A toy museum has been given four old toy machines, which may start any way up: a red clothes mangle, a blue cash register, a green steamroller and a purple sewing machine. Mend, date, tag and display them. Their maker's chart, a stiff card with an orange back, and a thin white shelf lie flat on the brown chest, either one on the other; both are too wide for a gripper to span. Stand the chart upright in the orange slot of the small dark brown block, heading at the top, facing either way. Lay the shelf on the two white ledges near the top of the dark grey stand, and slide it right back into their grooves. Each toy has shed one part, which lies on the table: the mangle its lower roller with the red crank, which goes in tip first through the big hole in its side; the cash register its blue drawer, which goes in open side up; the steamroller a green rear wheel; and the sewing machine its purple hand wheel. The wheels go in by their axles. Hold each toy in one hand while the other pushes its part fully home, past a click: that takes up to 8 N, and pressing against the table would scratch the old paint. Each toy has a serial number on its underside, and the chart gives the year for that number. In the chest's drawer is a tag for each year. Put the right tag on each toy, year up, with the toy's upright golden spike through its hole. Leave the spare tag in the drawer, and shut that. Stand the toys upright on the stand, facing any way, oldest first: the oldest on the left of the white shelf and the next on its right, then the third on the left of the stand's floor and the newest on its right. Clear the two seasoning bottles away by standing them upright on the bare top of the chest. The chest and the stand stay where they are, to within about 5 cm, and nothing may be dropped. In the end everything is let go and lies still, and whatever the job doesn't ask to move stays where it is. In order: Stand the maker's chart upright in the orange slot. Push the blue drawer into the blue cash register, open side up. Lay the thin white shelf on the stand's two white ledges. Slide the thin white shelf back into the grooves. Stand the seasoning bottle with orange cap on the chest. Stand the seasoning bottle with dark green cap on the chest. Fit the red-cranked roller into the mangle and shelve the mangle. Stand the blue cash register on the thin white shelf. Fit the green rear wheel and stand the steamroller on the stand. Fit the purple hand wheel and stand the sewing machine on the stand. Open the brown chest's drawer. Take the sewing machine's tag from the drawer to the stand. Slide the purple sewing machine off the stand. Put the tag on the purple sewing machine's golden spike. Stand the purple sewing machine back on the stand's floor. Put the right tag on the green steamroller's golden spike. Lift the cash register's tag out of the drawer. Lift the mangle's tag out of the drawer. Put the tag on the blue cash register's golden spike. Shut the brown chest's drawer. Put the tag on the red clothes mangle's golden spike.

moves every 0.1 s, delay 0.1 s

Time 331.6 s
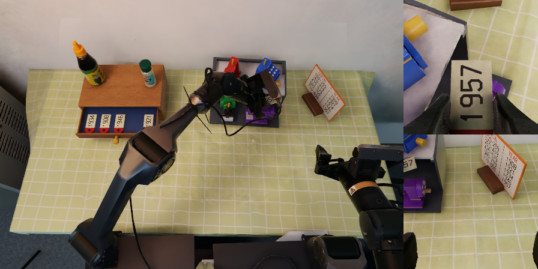C566 R584658310506558581600500493083 L553688361565574519527501404029

L506510501
L506510501
L507510502
L506510502
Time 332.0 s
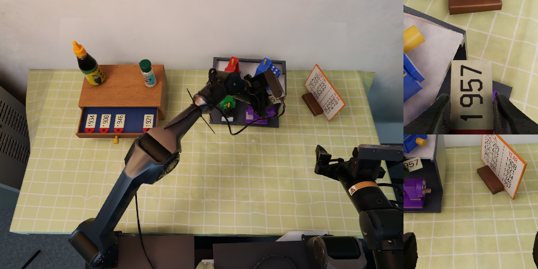C566 R584658310506558581600500493083 L555688361565574519527501404029

L503510500
L501510500
L500510500
L500510500
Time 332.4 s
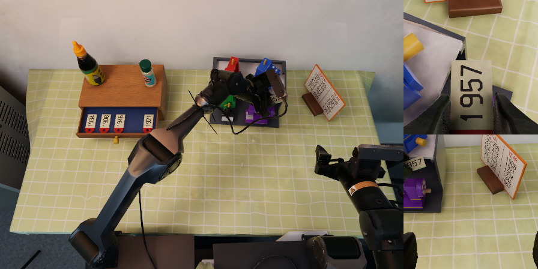C566 R584658310506558581600500493083 L556688361565574519527501404029

L500510500
L500510500
L499509500
L499509500
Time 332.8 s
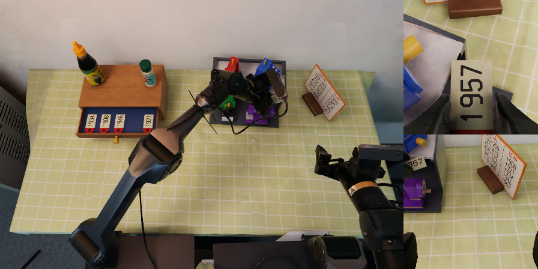C566 R584658310506558581600500493083 L557688362565574519527501404029

L499508500
L498508499
L498507499
L498507499
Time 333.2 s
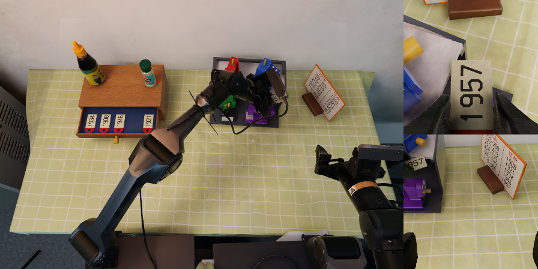C566 R584658310506558581600500493083 L557688362565574519527501404029

L497509499
L497510499
L496511499
L496512498
L496512498
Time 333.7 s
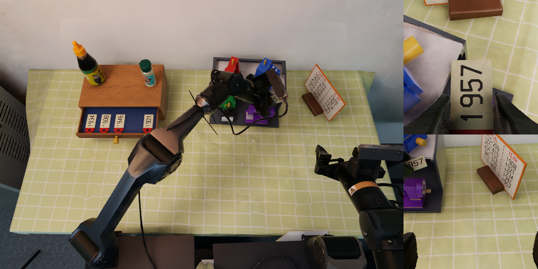C566 R584658310506558581600500493083 L557688362565573520527501404029

L496512498
L496512498
L496512498
L496512498
